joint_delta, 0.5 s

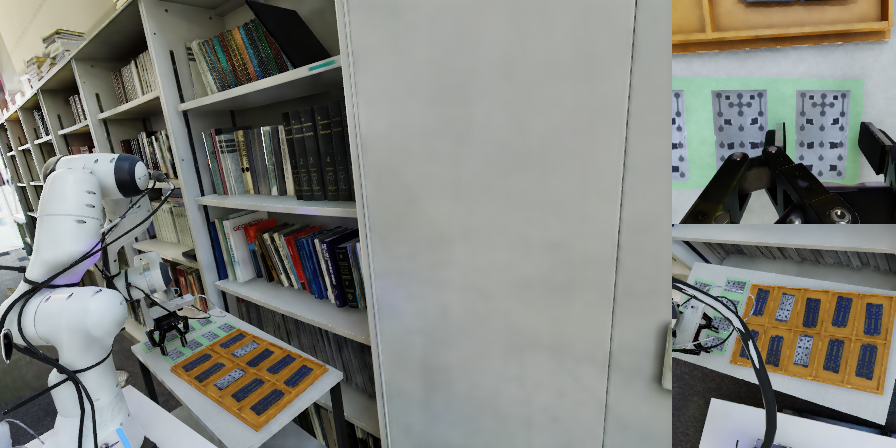R joints 22 24 16 -137 -26 150 -18, 345 272 -7, -5 -20 -98, -98 19 1, 60. Camera -245 -837 643, 81 53 -25, 52 -84 -12

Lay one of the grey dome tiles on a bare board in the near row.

R514508491504490505527499
